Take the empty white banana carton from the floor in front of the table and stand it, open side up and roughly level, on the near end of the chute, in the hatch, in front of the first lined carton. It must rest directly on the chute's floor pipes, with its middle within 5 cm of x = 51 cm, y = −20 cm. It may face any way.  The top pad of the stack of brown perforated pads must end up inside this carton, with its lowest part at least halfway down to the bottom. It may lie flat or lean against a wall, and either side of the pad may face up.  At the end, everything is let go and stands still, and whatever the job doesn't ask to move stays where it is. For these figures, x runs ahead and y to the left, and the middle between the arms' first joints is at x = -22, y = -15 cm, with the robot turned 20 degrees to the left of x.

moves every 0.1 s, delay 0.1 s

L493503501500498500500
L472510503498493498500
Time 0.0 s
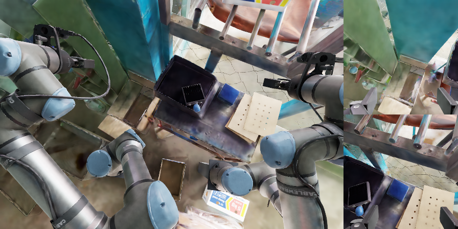C577 R594646316504587549600501491087 L413648336504587548599501490087

L442521504496486496500
L412532501494479494500
L392541491494475493500
L379549476494471491500
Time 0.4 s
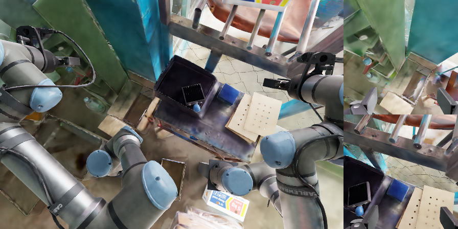C577 R594646316504587549600501491087 L391656337500590544600496508087

L376553459495469490500
L382554445496469489500
L397551436497471490500
L417546436498475491500
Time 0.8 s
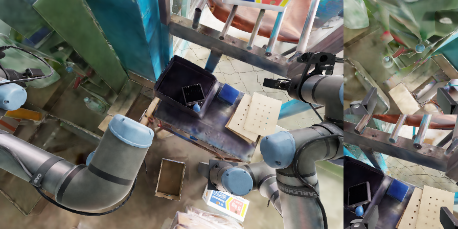C577 R594646316504587549600501491087 L343677321495593536586485549087

L439537444499481493500
L463524462500488495500
L484511483500495498500
L496503496
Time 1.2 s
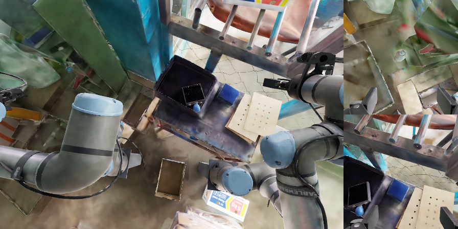C577 R594646316504587549600501491087 L326686307495594535575481563087

hold
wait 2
R495504502499500501500
R480515508498499503500
R457533515495497506500
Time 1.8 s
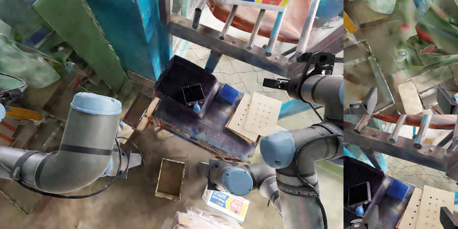C577 R593647316503587549600501491087 L326687307495594534575481564087

R433551518491496509500
R413567515487495510500
R398579504484495511500
R389589488482495510500
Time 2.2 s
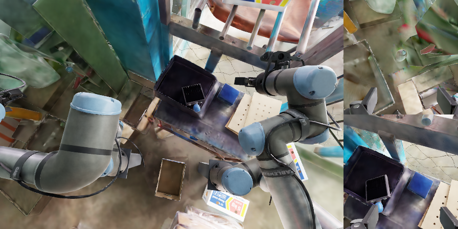C577 R569666323491592539599512496087 L326687307495594534575481564087

R386596468479496508500
R389599447477496505500
R431564460485497502500
R441563448485498500500
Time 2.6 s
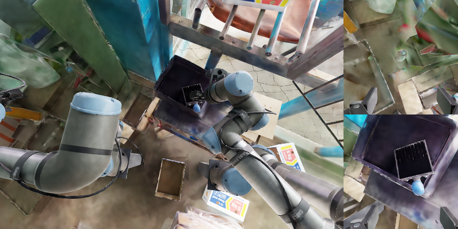C577 R530699312480597514598520497087 L326687307495594534575481564087

R447567434484498498500
R437589403477498495500
R458578402480498492500
R477568407482499490500
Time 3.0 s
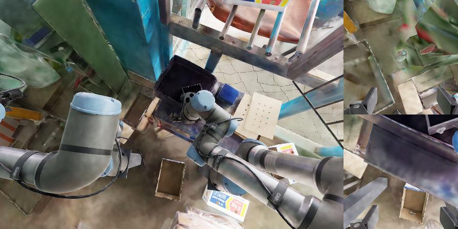C577 R509725287483598492598517495087 L326687307495594534575481564087

R492556417486499489500
R502544431489499490500
R506531449492499492500
R506518469495500495500
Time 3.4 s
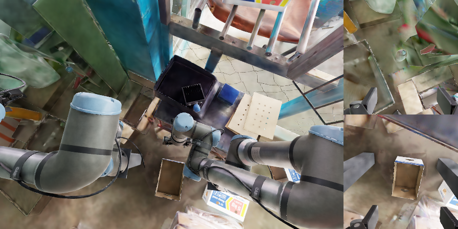C577 R505744259495596474600504495087 L326687307495594534575481564087

R503508486498500498500
R500501496
R499500500
hold
